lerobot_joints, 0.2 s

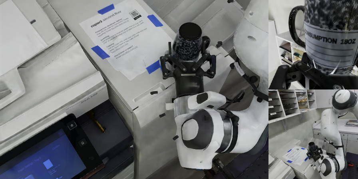R joints -30 42 48 -154 -138 57 158, 503 -28 99, 77 -62 15, 63 78 -3, 88. Camera 194 413 780, 37 -30 -88, -63 -77 0
{"j1.pos": -30.1, "j2.pos": 41.5, "j3.pos": 47.5, "j4.pos": -153.6, "j5.pos": -138.1, "j6.pos": 56.6, "j7.pos": 158.0, "grip.pos": 100}

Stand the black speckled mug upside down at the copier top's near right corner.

{"j1.pos": -35.4, "j2.pos": 39.4, "j3.pos": 56.2, "j4.pos": -158.3, "j5.pos": -135.2, "j6.pos": 55.0, "j7.pos": 155.9, "grip.pos": 100}
